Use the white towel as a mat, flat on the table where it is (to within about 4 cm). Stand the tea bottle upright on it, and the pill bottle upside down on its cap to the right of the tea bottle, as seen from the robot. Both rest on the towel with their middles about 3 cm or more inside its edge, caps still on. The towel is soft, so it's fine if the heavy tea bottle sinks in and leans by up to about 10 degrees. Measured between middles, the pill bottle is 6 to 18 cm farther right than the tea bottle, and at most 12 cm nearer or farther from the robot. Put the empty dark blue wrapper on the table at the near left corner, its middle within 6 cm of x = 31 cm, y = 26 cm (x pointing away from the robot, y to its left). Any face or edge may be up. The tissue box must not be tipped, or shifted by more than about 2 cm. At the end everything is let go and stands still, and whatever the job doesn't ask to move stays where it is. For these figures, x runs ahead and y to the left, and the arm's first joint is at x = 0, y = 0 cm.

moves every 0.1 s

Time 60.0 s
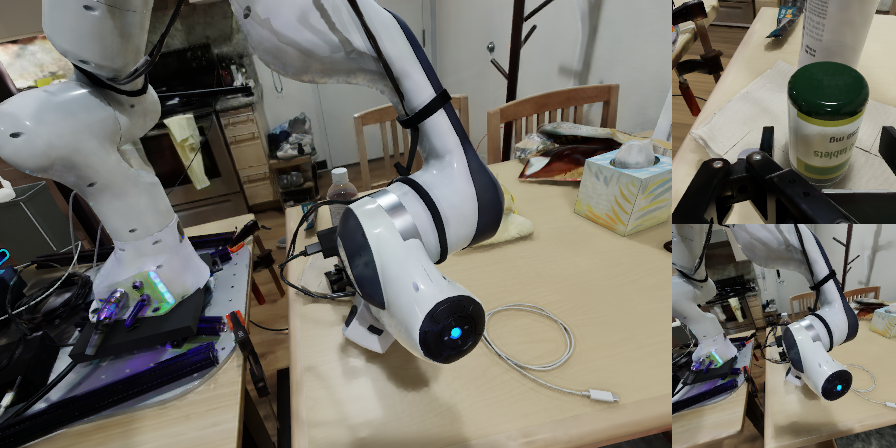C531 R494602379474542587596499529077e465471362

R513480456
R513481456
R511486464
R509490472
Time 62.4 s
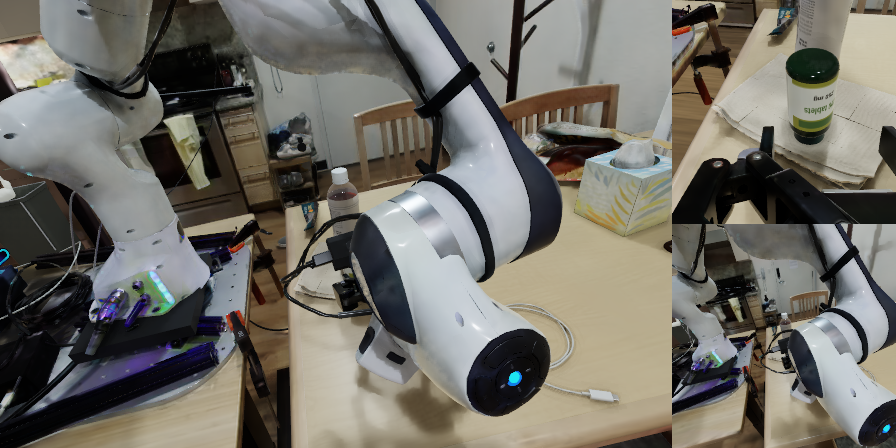C531 R499595364474542587596501529077e464473357

hold
hold
hold
hold
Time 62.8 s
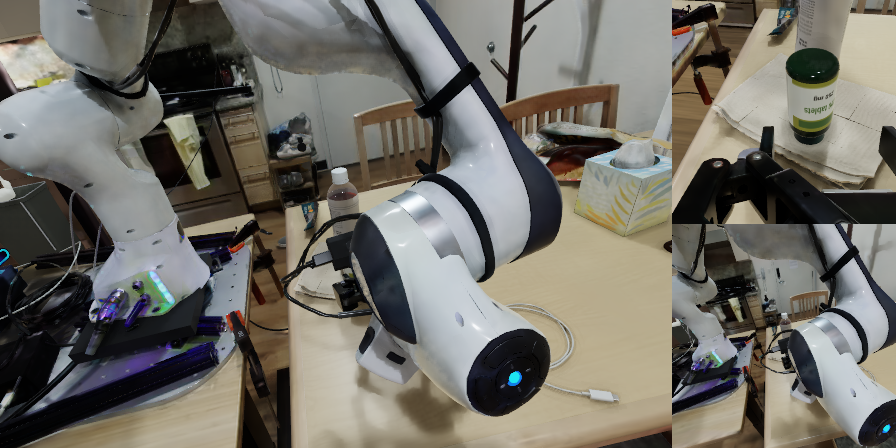C531 R499595364474542587596501529077e464473357

done
